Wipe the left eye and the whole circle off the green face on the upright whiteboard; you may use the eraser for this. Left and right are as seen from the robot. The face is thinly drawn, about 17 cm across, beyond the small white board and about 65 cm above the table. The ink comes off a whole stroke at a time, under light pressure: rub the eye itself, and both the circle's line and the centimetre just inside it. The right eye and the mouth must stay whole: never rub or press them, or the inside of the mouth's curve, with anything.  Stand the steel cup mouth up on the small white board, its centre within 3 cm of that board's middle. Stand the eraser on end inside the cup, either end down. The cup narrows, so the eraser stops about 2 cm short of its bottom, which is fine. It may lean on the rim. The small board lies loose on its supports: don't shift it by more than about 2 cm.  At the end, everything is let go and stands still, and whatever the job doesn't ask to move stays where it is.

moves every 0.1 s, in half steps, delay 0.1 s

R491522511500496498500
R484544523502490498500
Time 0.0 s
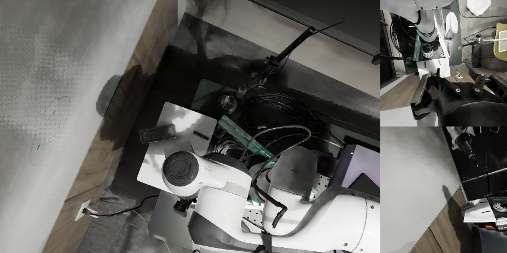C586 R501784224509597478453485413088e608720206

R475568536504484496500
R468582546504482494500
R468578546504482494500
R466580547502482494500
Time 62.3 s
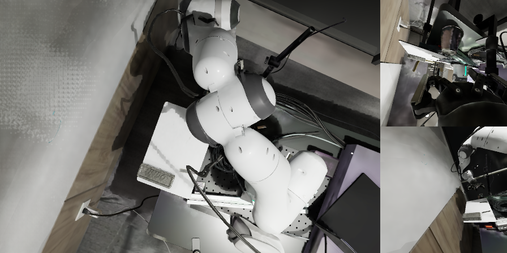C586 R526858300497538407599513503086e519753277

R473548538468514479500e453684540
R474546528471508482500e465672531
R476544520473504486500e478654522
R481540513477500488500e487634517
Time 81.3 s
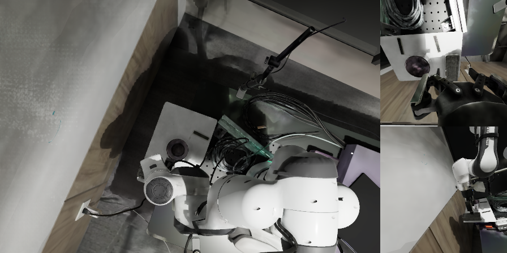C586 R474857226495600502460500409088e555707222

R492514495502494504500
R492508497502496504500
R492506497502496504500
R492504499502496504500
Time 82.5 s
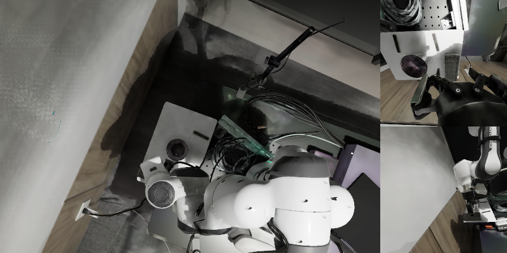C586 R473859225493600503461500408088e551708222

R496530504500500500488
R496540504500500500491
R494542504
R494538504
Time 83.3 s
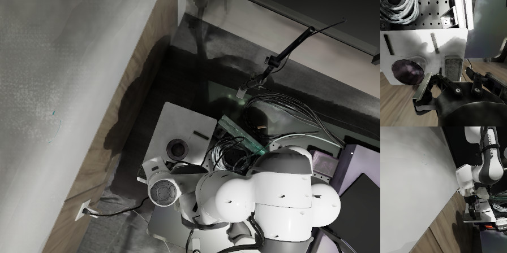C586 R474867225493600502462500408076e542710224

R483520509
R485516509
R487510509
R487506507
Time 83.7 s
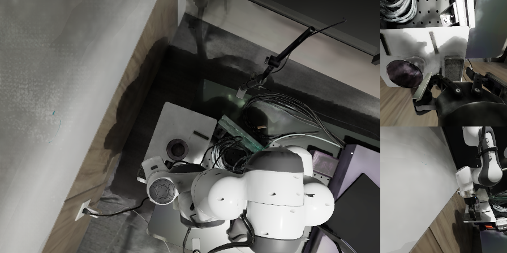C586 R473869225493600502461499408076e539711225

R489502507
R489500507
R489500507
R492500505
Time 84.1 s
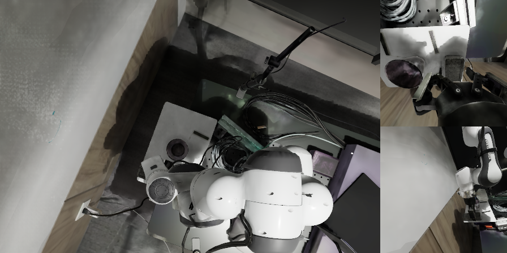C586 R472869226493600502461499408076e538711225

R494502504
hold
hold
R502500496
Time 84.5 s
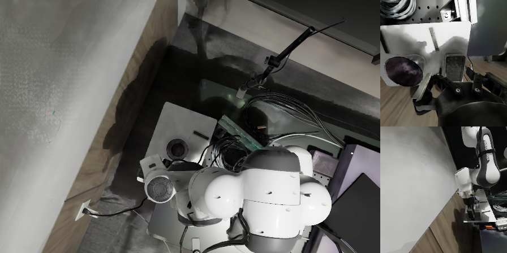C586 R471870227493600502461499408076e537711225

R502500498
R504498498
hold
R504498500
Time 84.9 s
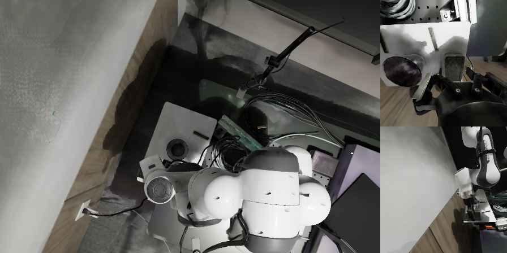C586 R472870226494600502461500408076e537711225

hold
hold
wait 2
R500498500500502500460
R500496500500502500460
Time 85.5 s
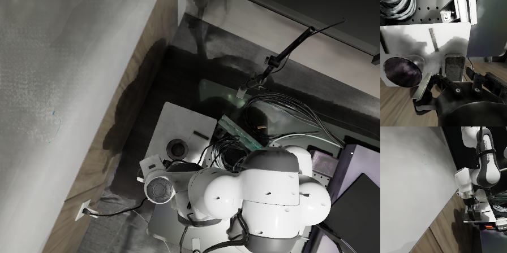C586 R472870226494600502461500408073e537711225

R500496500500502500460
R500496500500500500460
R500496500500500500460
R500498500500500500460
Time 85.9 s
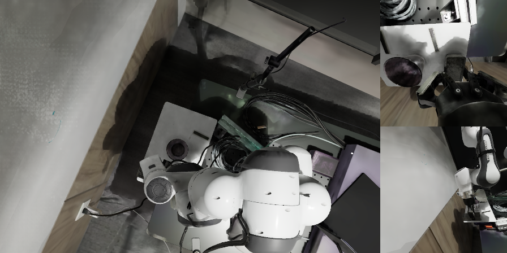C586 R472870226494600502461500408050e537711225

R500498500500500500460
R500500500500500502460
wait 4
R500476498494506498490
R500450498487510493490
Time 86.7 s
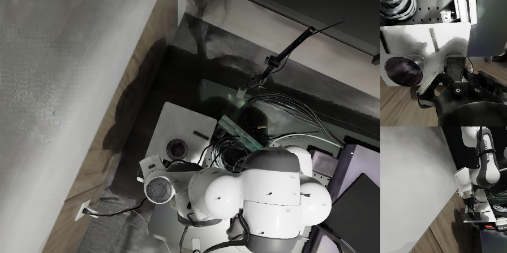C586 R472869226494600502460499409050e540711224

R502416498477514486490
R502388502471514484490
R502380506467516481490
R505384508463518481490
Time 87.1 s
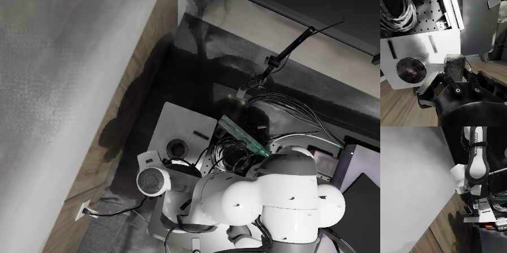C586 R472855226503599488449491415050e550708223

R511408515462520479490
R512432521460522479490
R514454527458522477490
R514468529458524477490
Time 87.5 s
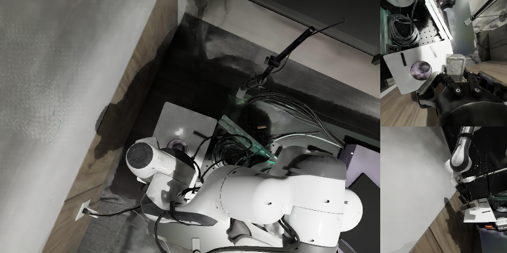C586 R475844228511595471439483423050e557707223

R512476531458524477490
R508480531458524477490
R506484531458524477490
R503484532456524476490
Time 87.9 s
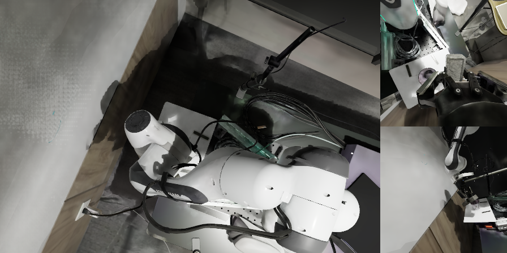C586 R479839232516586451427477436050e555707227

R501484532456524476490
R501484534456524476490
R501484536456524476490
R501484536456524476490
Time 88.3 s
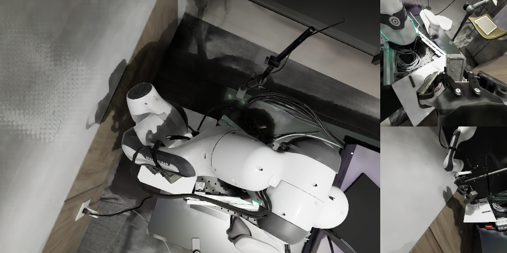C586 R482834235518572433416475451050e549709232

R501486538458526477490
R501486538458526475490
R501484538458526475490
R501484538456528472490
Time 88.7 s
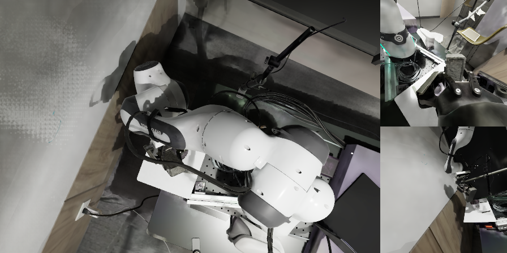C586 R485830239516555418409477467050e542712239

R501482540456528472490
R503484540458528473490
R503490540458528473490
R501494540458528473490
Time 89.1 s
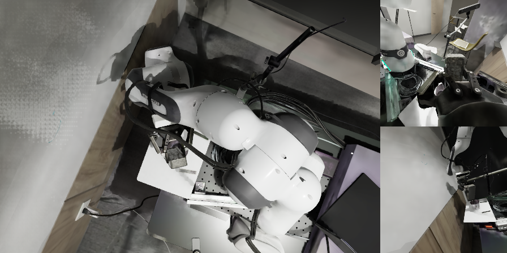C586 R488826243510535407403484483050e537716247

R497510534460528475490
R496522530462524475490
R492526523470520480490
R490530519477514484490
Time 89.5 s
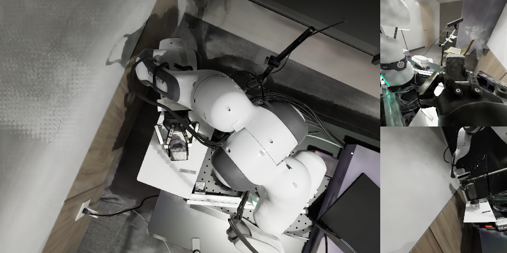C586 R489826246501518402400493497050e532721254

R487528515481510488490
R487526515485510491490
R487526513485510491490
R489524515487510491490
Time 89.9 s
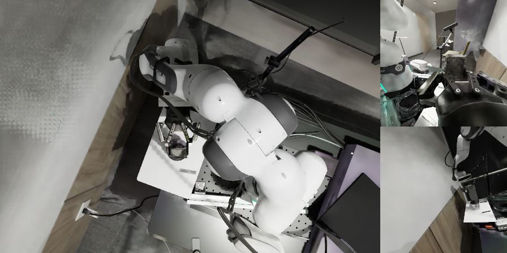C586 R489829246498511401400497502050e529726259

R491520513491508493490
R493516513492506495490
R491510513494504498490
R491508513494504498490
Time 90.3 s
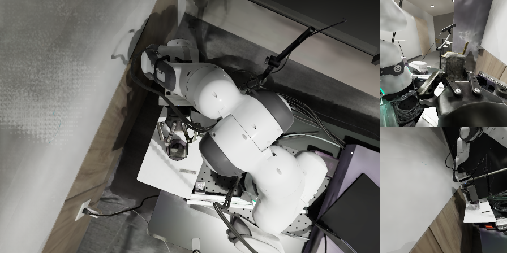C586 R489830246497509400400499503050e528727260

R491508513494504498490
R491508511494504498490
R493508511
R495508508
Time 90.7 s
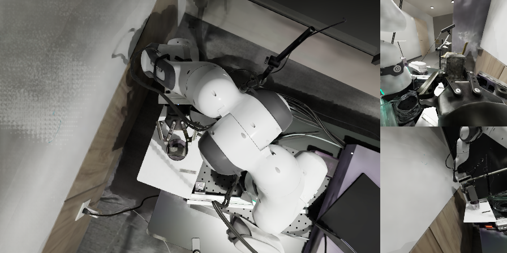C586 R488831248495507400400500505050e527729262

R496504504
hold
R498498498
R500496496
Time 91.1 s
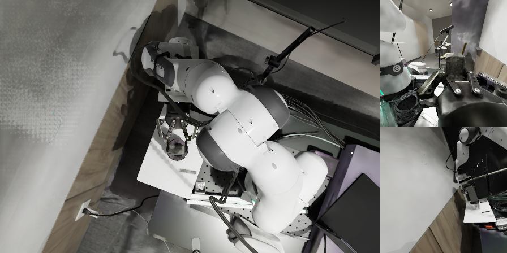C586 R488832248495506400400500505050e526730263

R500496498
R502496498
R502496498
R502496498
R502496498
R502496498
R502498498
R502498498
R504498498
R504500498
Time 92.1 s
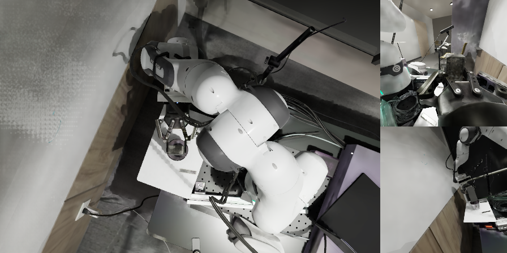C586 R487831248495506400400500505050e526730263

R504500496
R504502496
R504502498
hold
hold
